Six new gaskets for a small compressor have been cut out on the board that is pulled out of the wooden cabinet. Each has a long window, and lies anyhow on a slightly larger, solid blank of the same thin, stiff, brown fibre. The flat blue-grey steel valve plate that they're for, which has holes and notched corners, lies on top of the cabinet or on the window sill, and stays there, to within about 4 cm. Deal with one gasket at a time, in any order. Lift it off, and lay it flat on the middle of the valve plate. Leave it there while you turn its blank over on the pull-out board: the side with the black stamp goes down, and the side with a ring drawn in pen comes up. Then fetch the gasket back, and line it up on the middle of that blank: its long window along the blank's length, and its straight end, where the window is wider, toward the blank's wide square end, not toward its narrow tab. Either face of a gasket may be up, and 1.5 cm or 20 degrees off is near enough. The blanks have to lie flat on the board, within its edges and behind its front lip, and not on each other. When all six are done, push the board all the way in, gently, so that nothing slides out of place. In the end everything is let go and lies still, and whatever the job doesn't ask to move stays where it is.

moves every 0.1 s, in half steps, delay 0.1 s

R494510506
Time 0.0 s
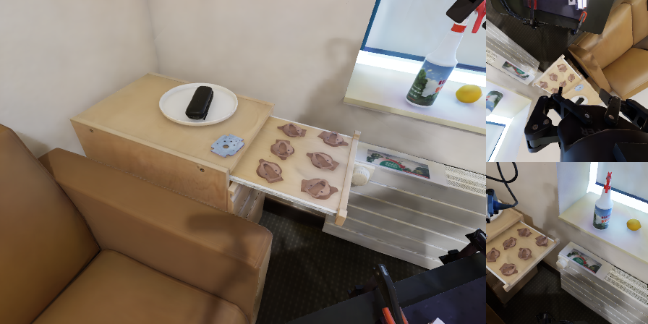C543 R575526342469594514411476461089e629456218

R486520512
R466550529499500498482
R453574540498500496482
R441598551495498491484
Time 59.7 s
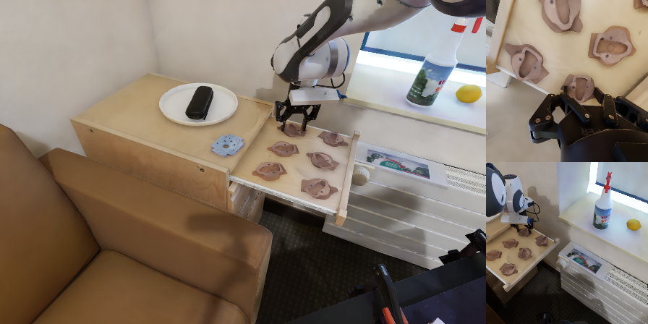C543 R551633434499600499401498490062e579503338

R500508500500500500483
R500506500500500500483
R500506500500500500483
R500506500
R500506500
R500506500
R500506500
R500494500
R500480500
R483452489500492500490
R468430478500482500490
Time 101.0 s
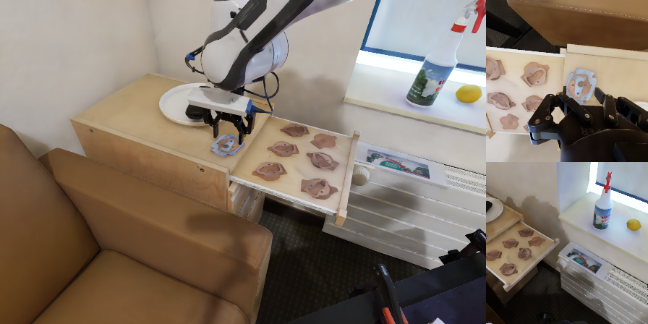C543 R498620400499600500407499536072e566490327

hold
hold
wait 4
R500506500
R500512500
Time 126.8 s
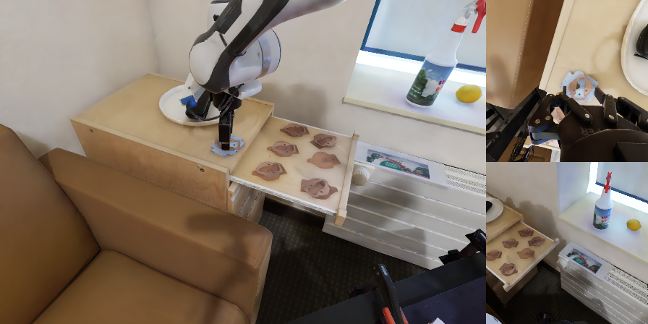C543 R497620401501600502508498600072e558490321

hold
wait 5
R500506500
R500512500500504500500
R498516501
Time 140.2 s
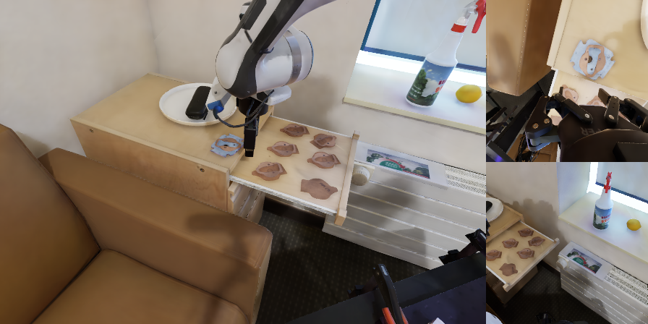C543 R520619389502600501514499599085e563476315

R621510438503506501500
R619516439503508501500
R616518437503508501500
R604524445
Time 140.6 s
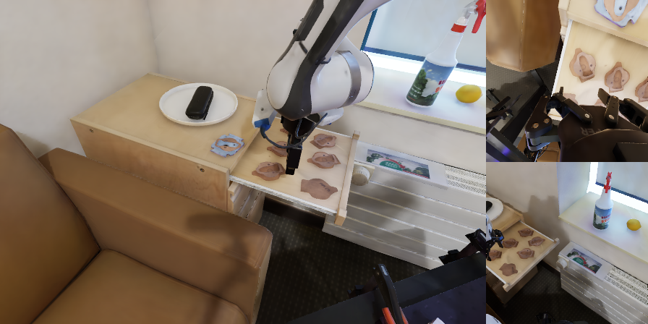C543 R542622378502600501519499598085e570467313

R591526454501504502500
R552528475
R523526488
R498516501
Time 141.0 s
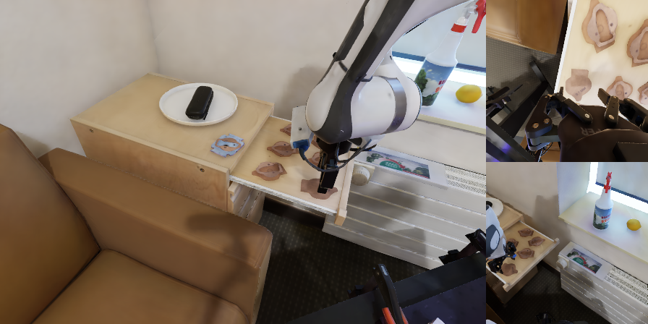C543 R559627369501600501522499598085e576465315

R496508502
R500500504
hold
hold
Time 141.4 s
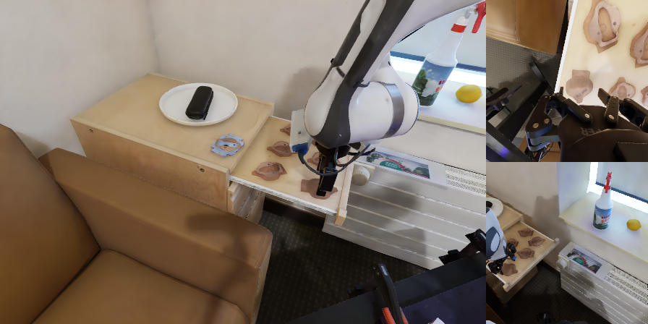C543 R559629369501600502522498598085e575467316

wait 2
R499510503
R502522504500496500500
R502528504
R500524504
R496516502
R496514500
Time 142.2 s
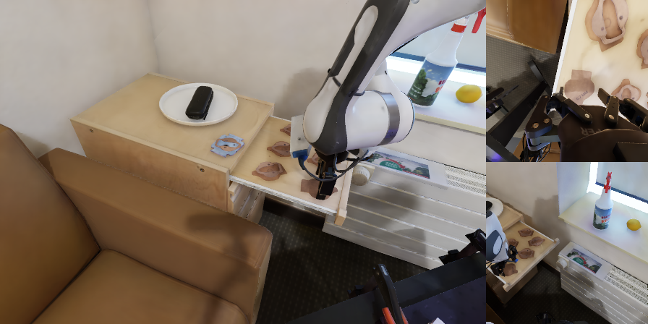C543 R559633369501600501520498598085e575469319

R500512500
R501506502
R498500501500500500471
R498498501500500500471
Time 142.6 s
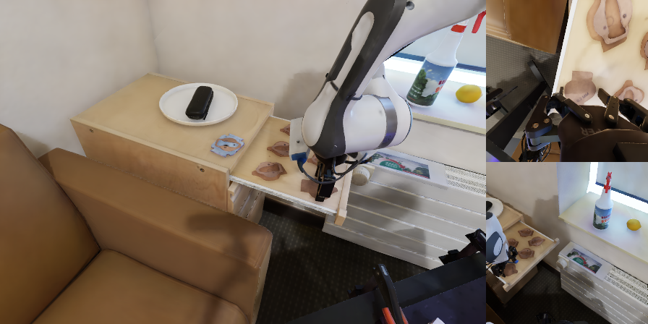C543 R559634369501600502520498598083e575470320

R498500501500500500474
R502504499500500500483
R502504499500500500483
R502504499500500500483
R502504499
R502504499
R502504499
R502504499
R502500499500504496490
R502496499498506492490
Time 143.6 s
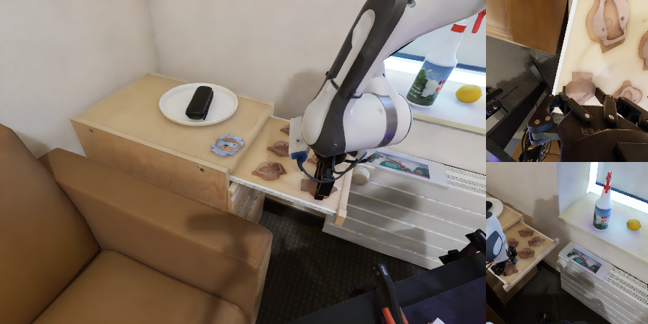C543 R559634369501600502521498598073e573470318

R502490499495512482490
R500484500493518474490
R499484503490522464490
R499490503488526461490
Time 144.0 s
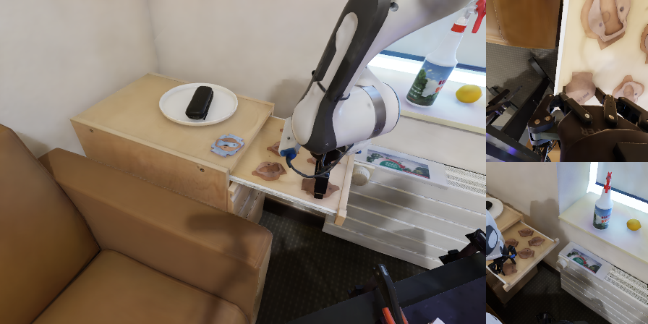C543 R559632368518598495533499594073e563472312

R504500507485520458490
R505502509483516459490
R506506511483510459490
R503506514485502458490
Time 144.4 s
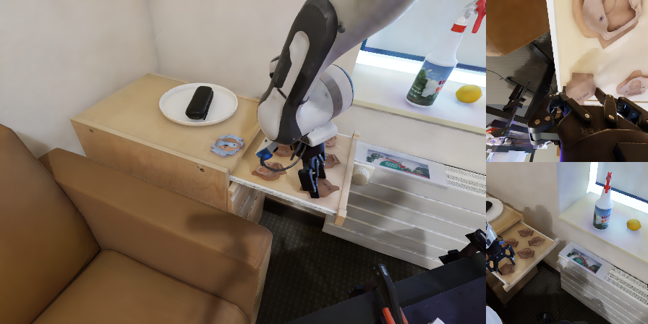C543 R559631367544587479544500590073e552483309

R501502515485500458490
R501500515483500459490
R499498516484500465490
R499498514489500470490e481588510
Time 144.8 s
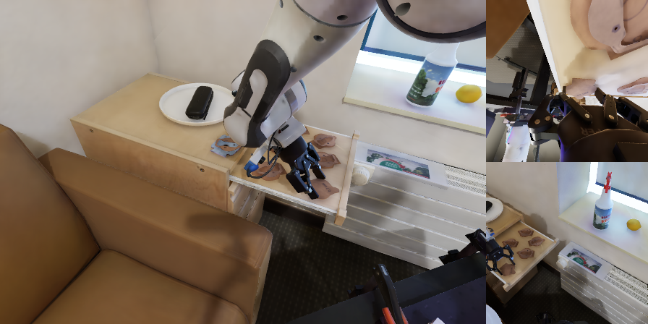C543 R560631367564570469543500590073e546497310

R499500514494500480490e485562501
R498500513498500488490
R497496508496498502490
R497494508494498510490
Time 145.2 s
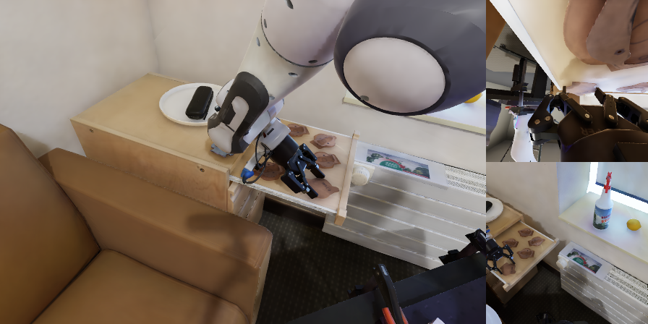C543 R560631368573559465543500590073e543508312

R497482504484496525490
R499474498474494532490
R498464496468494542490
R500464496464490548490
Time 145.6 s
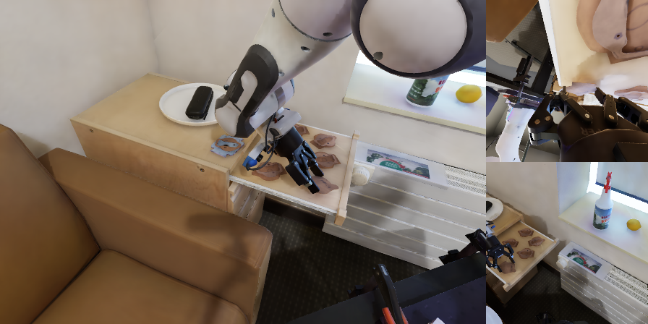C543 R559628368563566459537522590073e548502315

R499466494465490553490
R499468494466488552490
R497474495467488554490
R496476493470488554490
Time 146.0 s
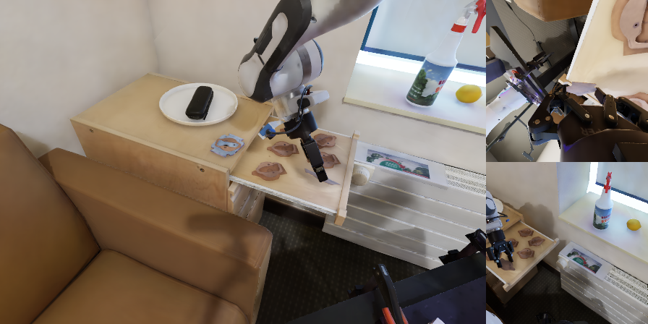C543 R559621367537573443509559581073e561491323

R496480493473488555490
R496482493474488557490
R495488491474488559490
R497494495477488560490
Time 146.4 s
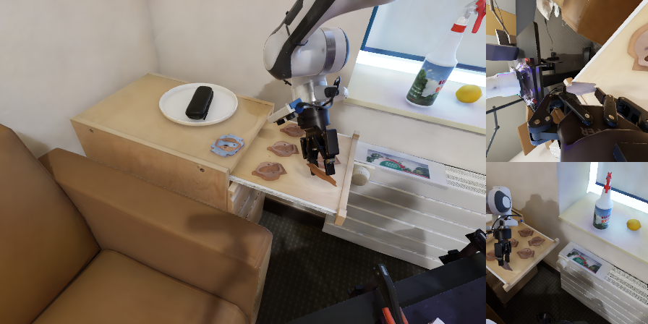C543 R558618365511571430473570566073e572488330

R496498497480490560490
R493500495482490559490
R493502495484490560490
R494500497484492560490
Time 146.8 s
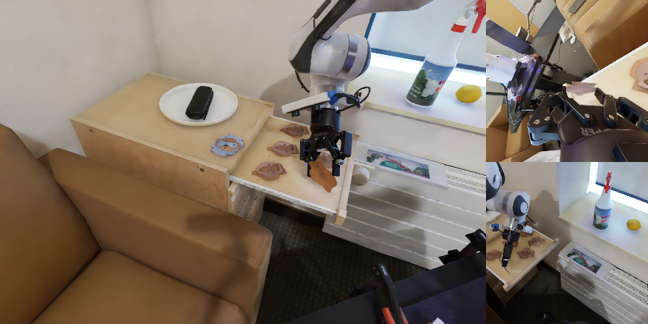C543 R557619364487560421438557554073e584493337

R494502497487494561490
R496504497488494563490
R495504496492496561490
R495502498492498561490
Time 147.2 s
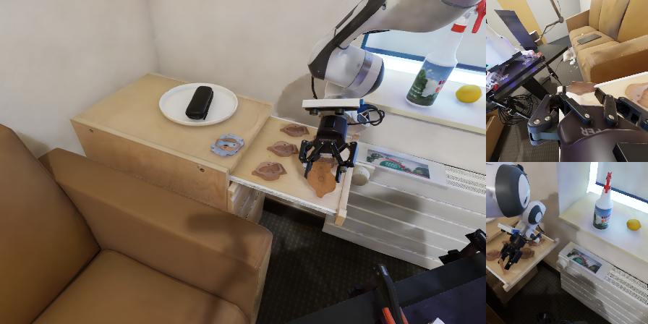C543 R556620362466541416416526547073e595503342

R495502498495500550490
R497502499494500540490
R498504505498498522490
R502508512498498510490
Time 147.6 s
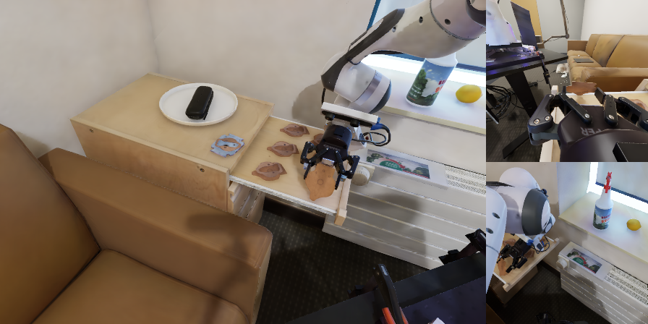C543 R555621362455526415412502547073e602514345

R508510519
R512514523
R513518525509500495490
R512518523518500491490
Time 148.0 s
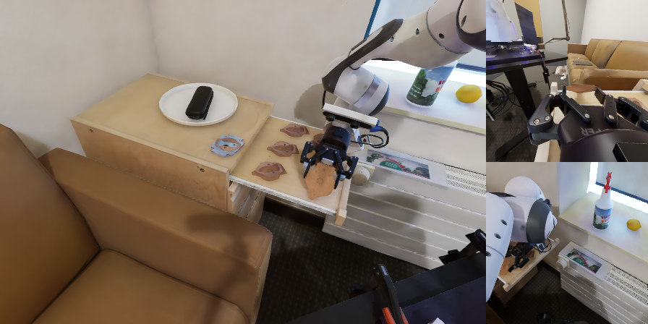C543 R556623365455524414412500547073e603518345

R510520519527500483490
R510520519535500481490
R510526519541498479490
R511528517542500478490
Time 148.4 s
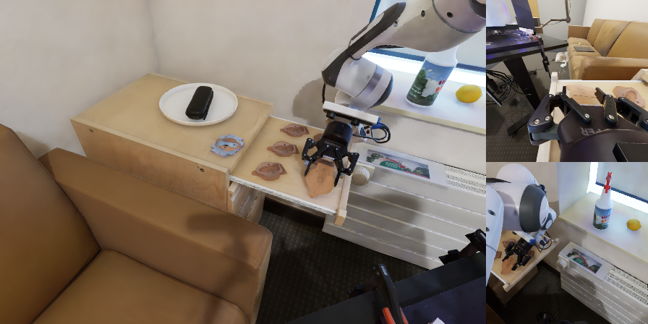C543 R558626369458545421412500547073e601508344

R511526512539500479490
R509522509534500482490
R507516505523500488490
R506514503516500492490
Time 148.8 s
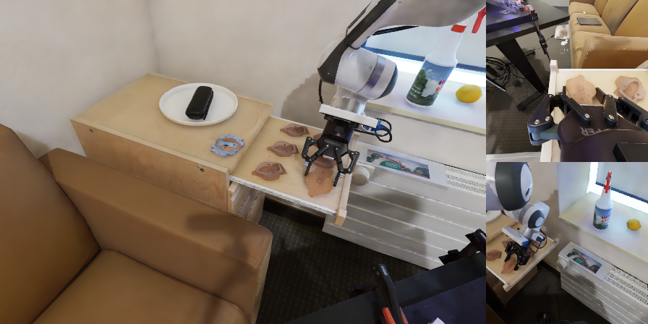C543 R559630372466569436411500546073e596492340

R505508502507500496514
R503502501504500498513
R503500501500498500513
R503498501500498500505
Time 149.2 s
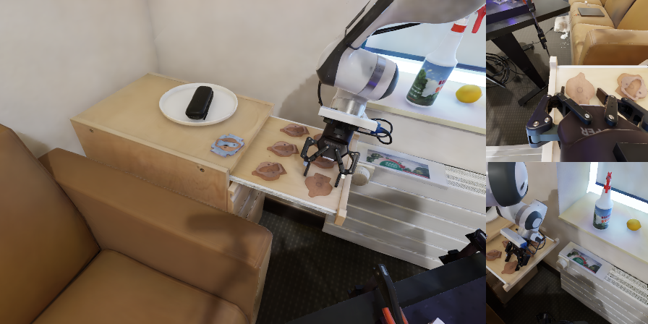C543 R559631372467572438411499546086e594490339

R503498501
R503496501
hold
hold
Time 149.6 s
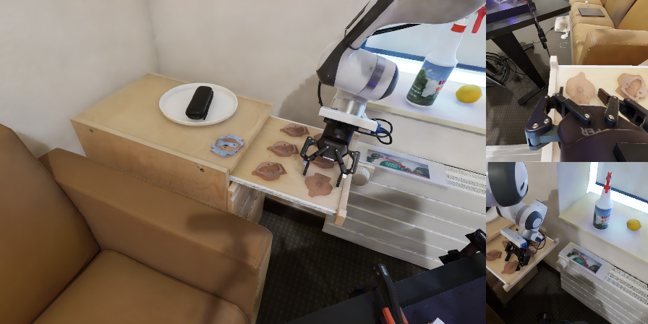C543 R560631372467571438411499546085e594490339

hold
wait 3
R500488500
R498474501
R483452507506494503487
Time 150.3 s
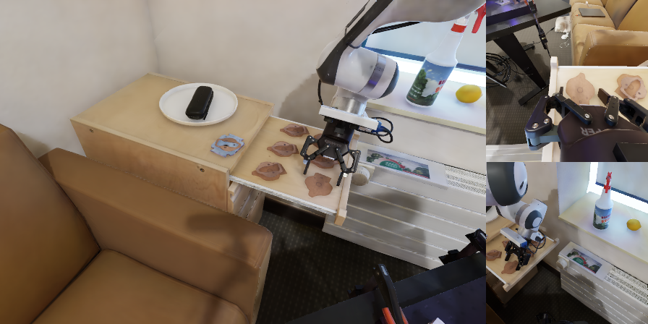C543 R560630372467571438411499546085e594489338

R469442514514486509487
R448452521526470516489
R441470525536456522500
R434488526541450521500
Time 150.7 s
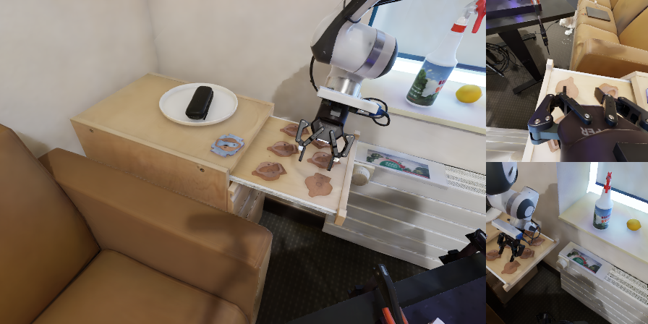C543 R552619376471577443405485529072e592481334

R435490527541450521500
R434492530537448519500
R436492529536444517500
R435496532534442514500
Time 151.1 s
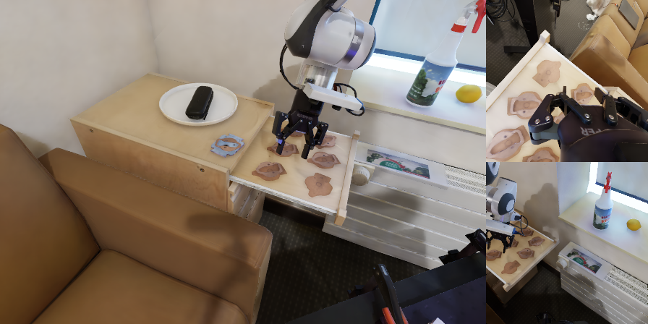C543 R538617382478588457407468483072e587476330

R434496533535442511500
R434498533531442508500
R432500534531440506500
R433504536529440503500
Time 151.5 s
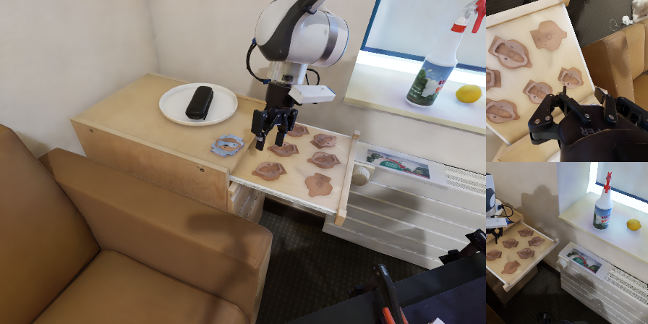C543 R521615389488596474432473432072e580477327

R433504536530440500500
R434506533526438498500
R435506535525440496500
R438512537520454494500
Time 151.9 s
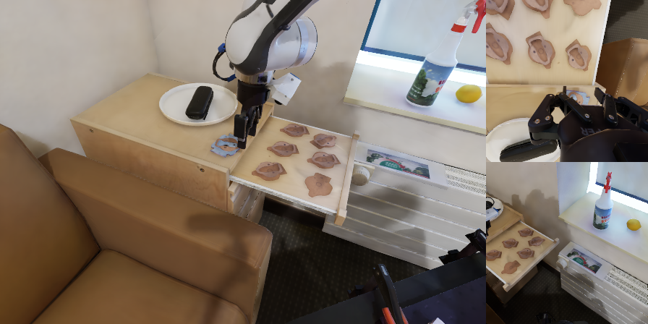C543 R509615395496599489466488407072e573481327

R441516534513468495500
R460522523505484497500
R481524515
R497514508
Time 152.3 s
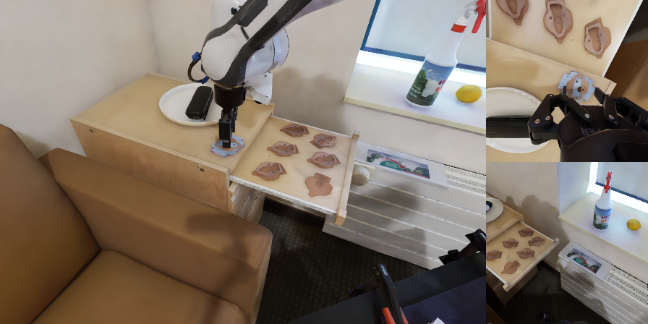C543 R498619400501600497485497401072e566489327

R497504504
R496498502
hold
hold
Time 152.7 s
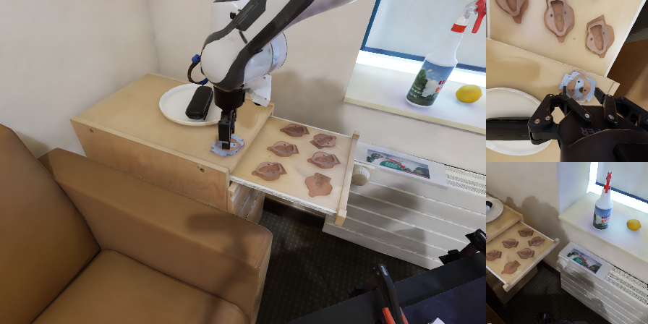C543 R498620400501600497485497401072e566491328

hold
R500506500500498500500
R499512503
R499516503500498500500
R497514504
R497512504
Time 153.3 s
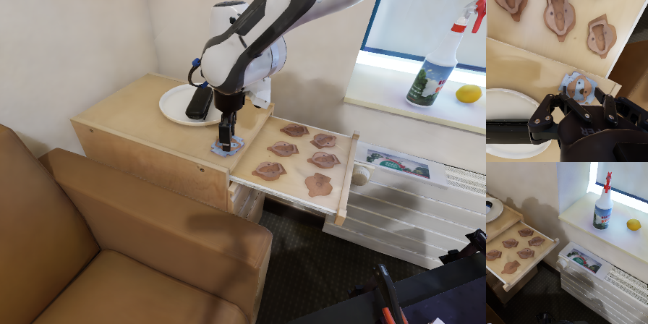C543 R498622400501600497486497401072e566492328

R497510504
R496508502
R498504501
R498502501501498502473
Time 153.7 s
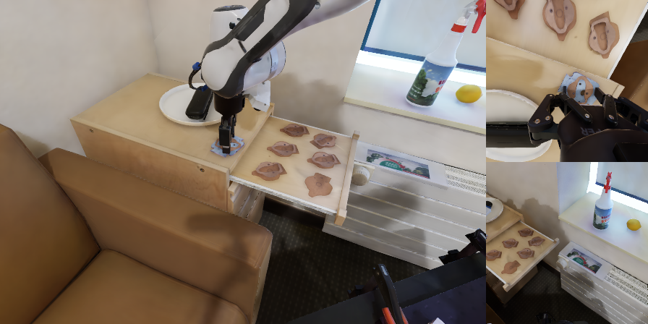C543 R498624401501600497487497401072e566494328

R498502501501498502473
R499502503500500500475
R499502503502502499483
R499502503503502501483
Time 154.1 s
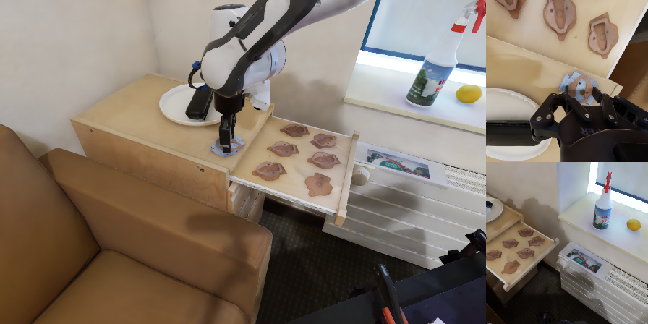C543 R498623400501600496487496401062e566493328

R499502503503500501483
hold
hold
hold
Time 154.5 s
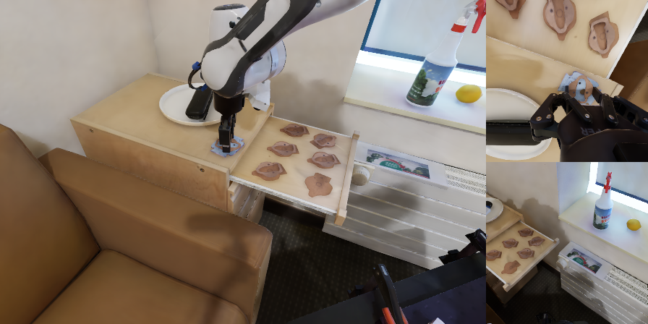C543 R498623400501600497487497401062e566492328

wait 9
R506490499
R512478496
R540472481500520500490
R561472470498538501490
R581484460500558500490
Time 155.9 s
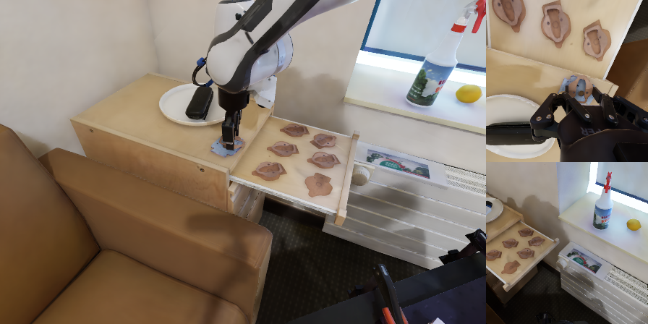C543 R503620399501600497477497403062e568487326

R580488458500576500490
R580494455502582499490
R580494455502582499490
R583498456502582499490
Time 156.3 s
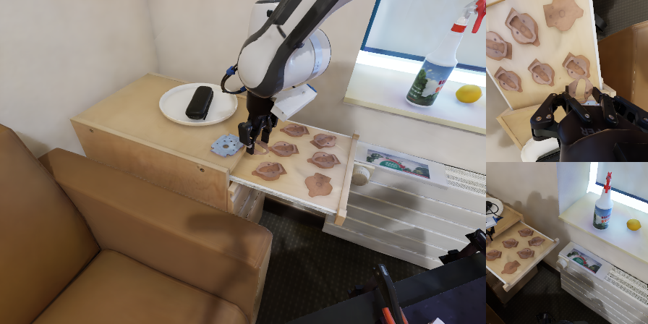C543 R523618389499600498423498436062e573473320

R581498457500582500490
R580502458502582499490
R580504458502582499490
R580508458502582499490
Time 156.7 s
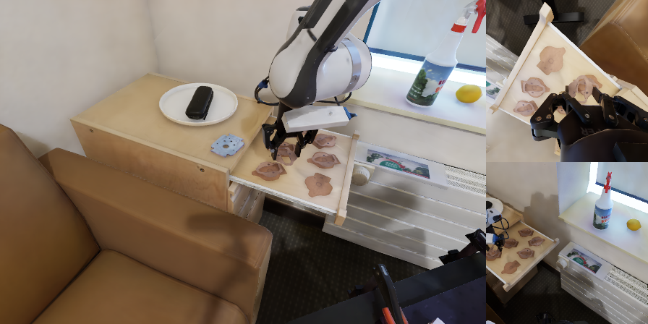C543 R540619381499600499400499495062e575466315

R580510458503582501490
R572518464503570501490
R559528466500558500490
R538538478500536500490e487516509
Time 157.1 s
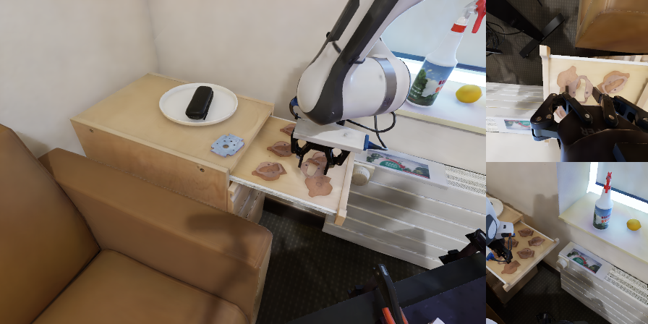C543 R555622374499600500409499542062e576464313

R524542490500518500490e487526518
R509536495500508500490
R500526500
R496514502
